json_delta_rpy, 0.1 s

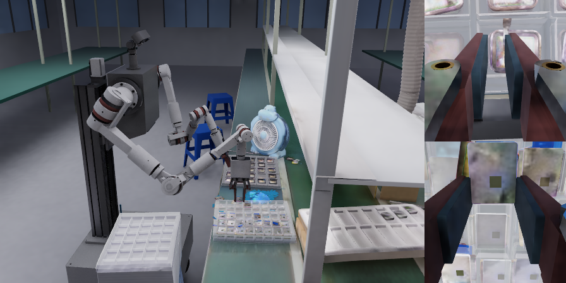R 525 -289 62, -1 1 -100, 100 6 0, 28. L 455 89 61, 40 -2 -92, -4 -100 0, 11. Camera 559 -1774 866, -10 93 -34, 99 10 0

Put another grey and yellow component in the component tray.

{"right": {"position": {"x": 0.4, "y": -0.8, "z": -2.5}, "rotation": {"roll": -0.1, "pitch": -0.1, "yaw": -0.4}, "grip": 0.23}, "left": {"position": {"x": 2.8, "y": -1.0, "z": -8.8}, "rotation": {"roll": 0.0, "pitch": -0.1, "yaw": -0.4}, "grip": 0.13}}
